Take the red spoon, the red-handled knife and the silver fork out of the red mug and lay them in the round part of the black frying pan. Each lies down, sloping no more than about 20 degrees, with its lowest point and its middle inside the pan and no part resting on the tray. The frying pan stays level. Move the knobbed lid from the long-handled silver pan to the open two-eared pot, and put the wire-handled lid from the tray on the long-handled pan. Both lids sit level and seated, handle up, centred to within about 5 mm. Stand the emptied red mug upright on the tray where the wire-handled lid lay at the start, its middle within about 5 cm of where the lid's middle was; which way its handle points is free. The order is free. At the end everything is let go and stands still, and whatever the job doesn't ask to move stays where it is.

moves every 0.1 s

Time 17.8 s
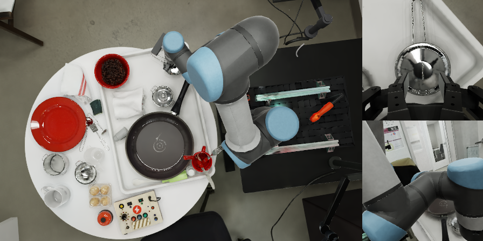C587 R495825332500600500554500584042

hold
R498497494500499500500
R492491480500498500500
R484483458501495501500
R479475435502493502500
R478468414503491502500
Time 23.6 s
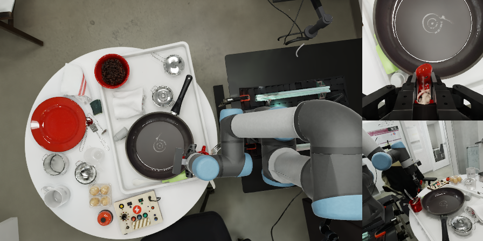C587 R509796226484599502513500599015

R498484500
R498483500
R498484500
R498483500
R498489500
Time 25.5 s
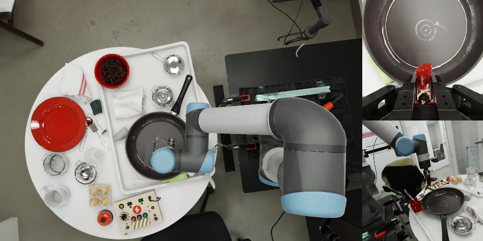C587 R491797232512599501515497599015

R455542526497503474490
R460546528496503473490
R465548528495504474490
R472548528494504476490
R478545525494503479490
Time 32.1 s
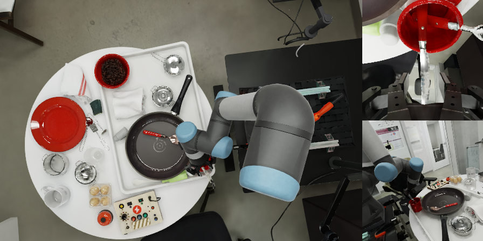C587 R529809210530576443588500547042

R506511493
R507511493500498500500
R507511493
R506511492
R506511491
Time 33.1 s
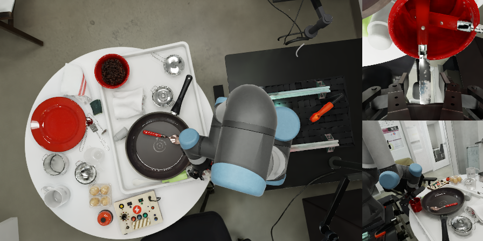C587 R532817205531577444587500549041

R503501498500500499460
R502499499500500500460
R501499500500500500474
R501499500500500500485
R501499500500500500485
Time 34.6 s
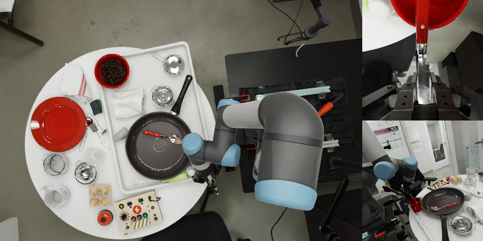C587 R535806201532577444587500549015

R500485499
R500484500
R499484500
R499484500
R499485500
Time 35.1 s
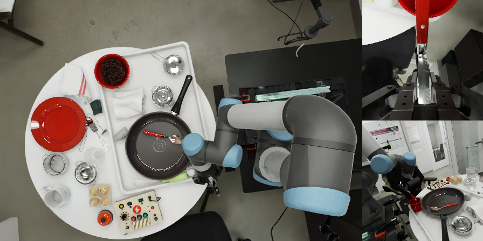C587 R535799201532576444587500549015

R499485500
R499484500
R498484500
R499490500
R499496500
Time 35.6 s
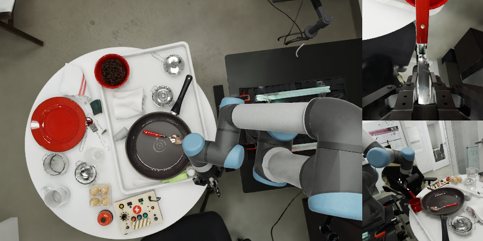C587 R535794201532577444587500549015

hold
hold
R497501501500498501490
R490506506502495504490
R480514512504490509490
R469523518507485513490
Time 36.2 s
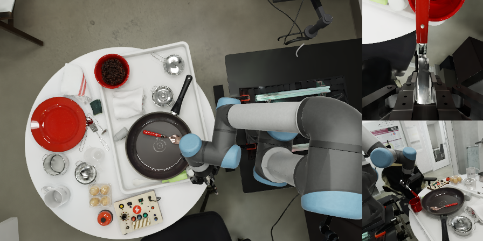C587 R531797204530580449583504556015

R460530522509481516490
R452535526511478518490
R446539528512476520490
R442541528513475520490
R442542526514475520490
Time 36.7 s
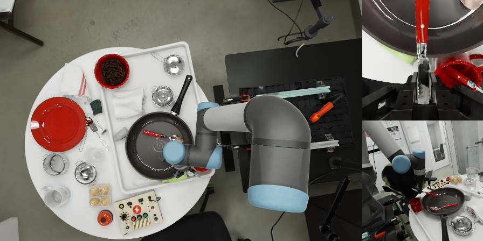C587 R507813216518595475555512582015

R444541523514477518490
R449538521514478517490
R455534518513481514490
R463528514511484512490
R473522510509488508490
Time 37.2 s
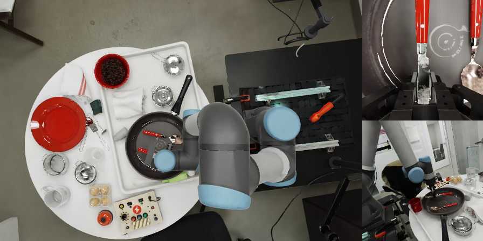C587 R486829225499600497526503597015

R484514506506493505490
R493506503503497502490
R498502500
hold
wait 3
R500505501
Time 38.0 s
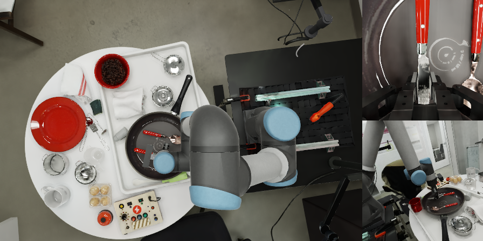C587 R484831226496600501521500598015

R500509501
R500510500
R500509500
R500509500
R500508501
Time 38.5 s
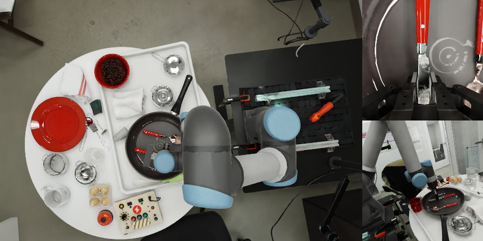C587 R484835226496600501521500598015

R500506501
R500504501500500500514
R500503500500500500513
R500501500500500500513
R500500501500500500506
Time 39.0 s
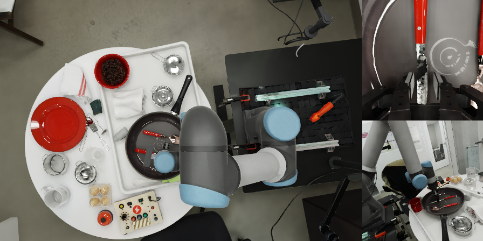C587 R484837226496600501521500598028

R500496501
R500492501
R500488500
R501487500
R501487500500500500514
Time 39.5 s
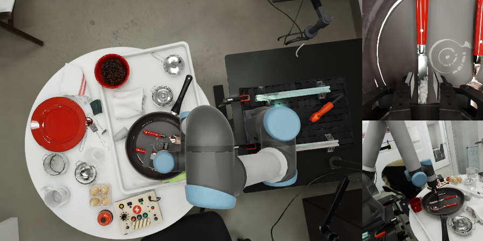C587 R483833226495600501521500598028

R502487500500500500514
R501492500500500500513
R502496500
hold
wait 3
R504497500500498499500
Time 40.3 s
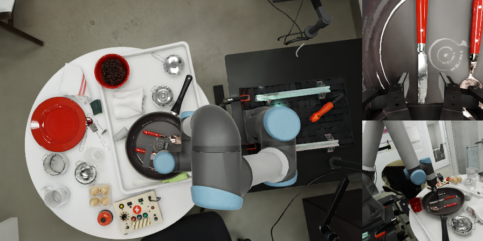C587 R484830226496600501521500598042

R514492498502492496500
R529485496504484492500
R544478495506475489500
R556472497507469486500
R565469500507465483500
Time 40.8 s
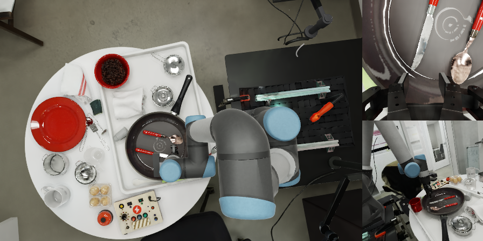C587 R501822224510599509487492599042

R570467503506463481500
R571468506505463481500
R567469509504465482500
R559474511503470484500
R546479510502477487500
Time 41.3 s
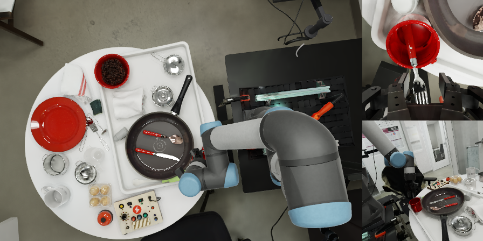C587 R530808227528592526437497578042

R530488507502485491500
R513494503501493496500
R504499501
hold
hold
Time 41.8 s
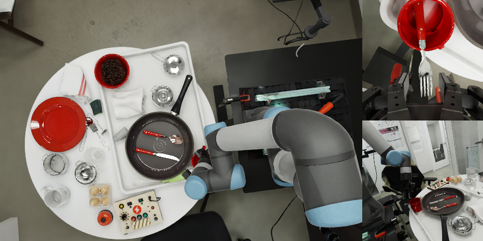C587 R536806228530591530430500571042

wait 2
R501505502500498500500
R502509503500496500500
R503513504500494500500
R503513504500494500500
R504513505500495500500
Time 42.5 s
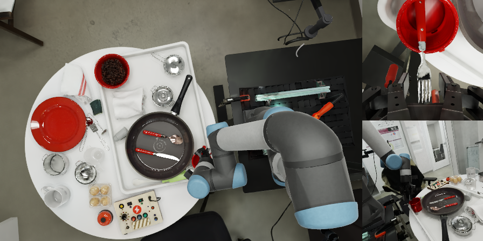C587 R537810230528591531425500566042

R504513505500496499500
R504513505
R504513505
R504512505
R504510504
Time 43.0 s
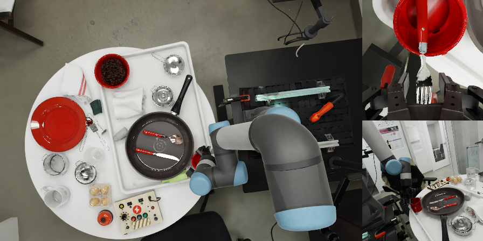C587 R538815232527591532423500564042

R503508503
R502506503
R501504502501500500460
R501502501501500500460
R501500501500500500460
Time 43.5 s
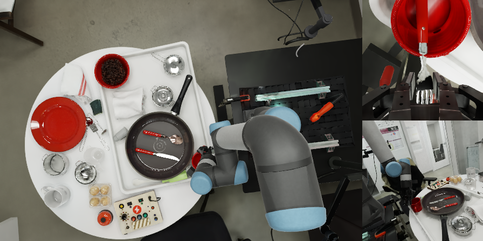C587 R539817232527591533423500564024

R500499501500500500474
R500499500500500500478
R500499500500500500478
R502495503500500500478
R504491506
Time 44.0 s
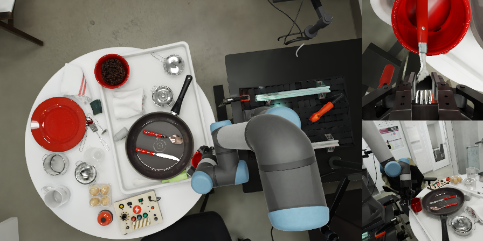C587 R540816233527591533423500564022

R506489508
R506489509
R505488508
R504487506
R503486504
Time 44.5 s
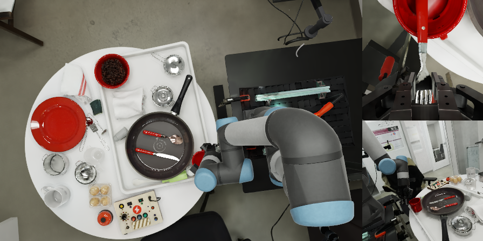C587 R542810236527591533423500564022

R502486503
R501485502
R500485501
R499484500
R498484500
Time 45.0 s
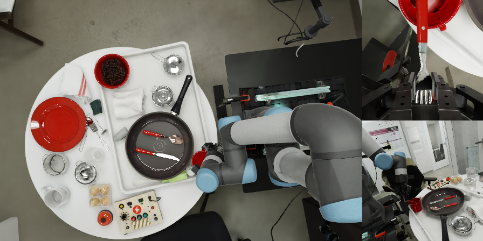C587 R543804237527590533423500564022

R498484500
R498484500
R498484500
R498484500
R497484500
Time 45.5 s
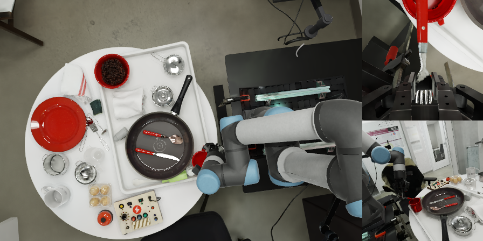C587 R543797237528590533423500564022

R497484500
R497489500
R498495500
R498499500
R498499500
R498499500
R498499500
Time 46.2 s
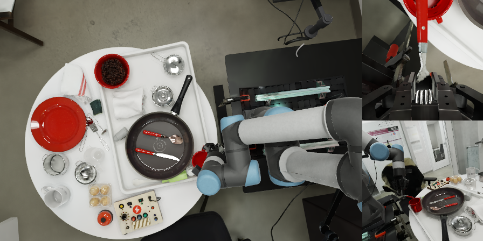C587 R543794236527591533423500564022

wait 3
R498501500500501501490
R491505498499504503490
R482510496499509505490
R473515494498514508490
R465520493498518511490
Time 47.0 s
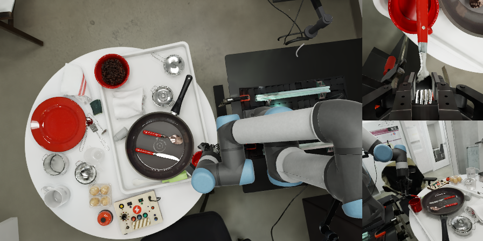C587 R535797235524593528432495573022

R458524492497521513490
R454528493496524514490
R451530494495525515490
R451532496495527515490
R451533498495527515490
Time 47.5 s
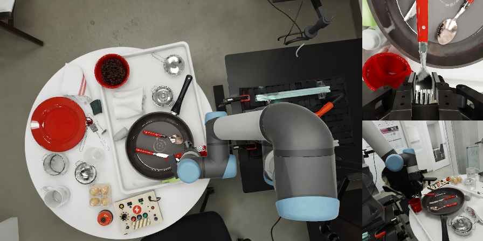C587 R514810233510598516466488593022

R454533500494527515490
R457532501494526514490
R462530502493525513490
R467527503494522511490
R473524504494519510490
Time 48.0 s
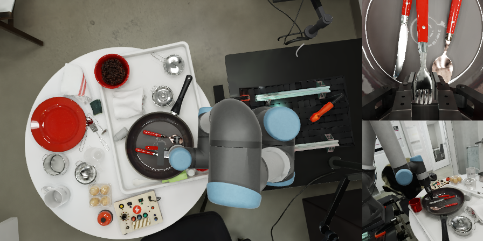C587 R495824234493600506507494600022

R479520504495516508490
R486515503496512507490
R492509501497507504490
R497504500498503502490
hold
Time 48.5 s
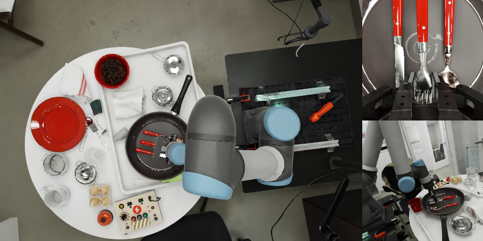C587 R490828235485599503521500598022

hold
hold
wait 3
R501506500
R500511500
R500513500
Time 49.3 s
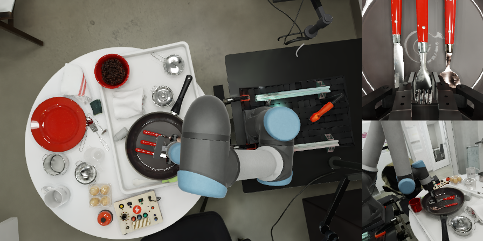C587 R490831235485599503521500598022

R499510500
R499507500
R499506500
R499504500500500500514
R499502500500500500513
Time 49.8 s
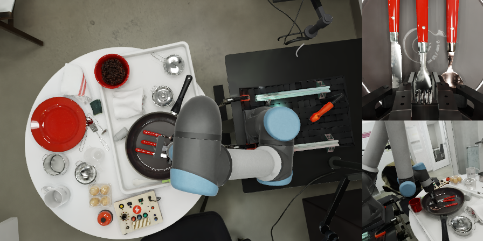C587 R491834235486599503521500598024

R498500500501500500513
R498500500501500500507
R498495500
R499490500
R499486500500500500492
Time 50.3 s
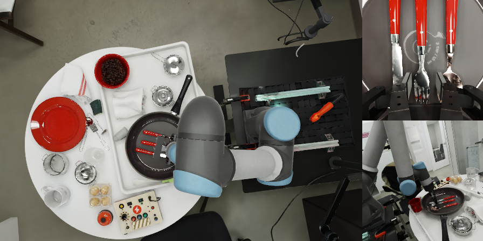C587 R490832235486599503521500598034

R500486500500500500492
R500485500500500500492
R501485500
R501485500
R501486500
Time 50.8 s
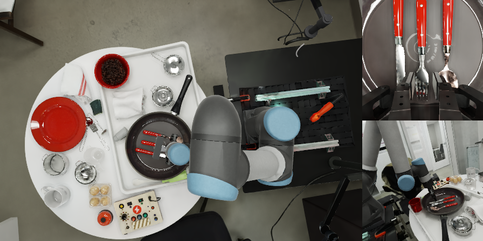C587 R490826235486599503521500598026

R500490500
R500495500
hold
hold
hold
R506498494501496500500
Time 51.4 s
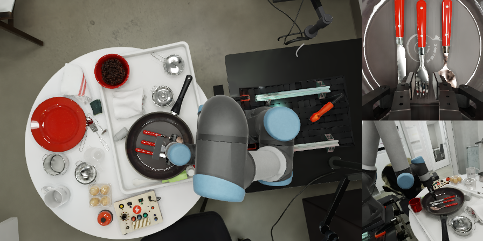C587 R490824235486599503521500598026

R521494480503488498500
R541488463506475497500
R560483453509465495500
R574481452510458495500
R580482459511457495500
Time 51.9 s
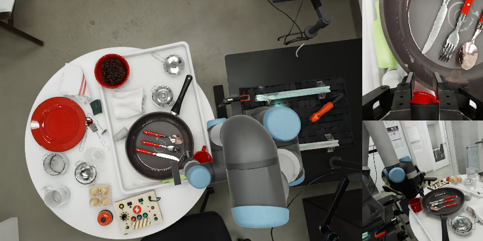C587 R513818218489599509475489596026

R576484470511459496500
R562487482509466497500
R541491491506478498500
R519496497503490499500
R505499500
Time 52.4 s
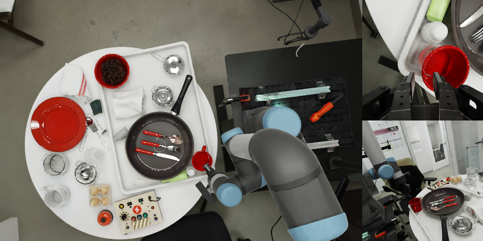C587 R534814211489598515440482578026

hold
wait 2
R500505501
R500510501
R499514502
R499514502
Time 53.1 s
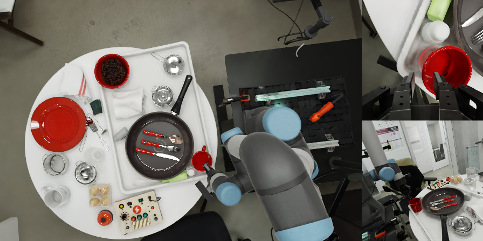C587 R533817211489598515440481578026

R499514503
R499515503
R498515503
R499515503
R498512502
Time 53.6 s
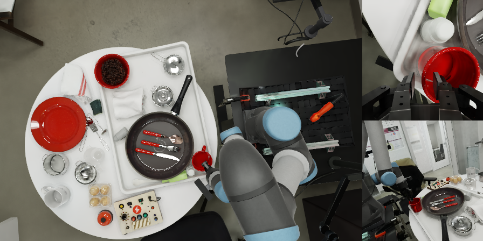C587 R533823212489598515440481578026

R498511501
R498508501
R499507501
R498504500500500500474
R499502500500500500474
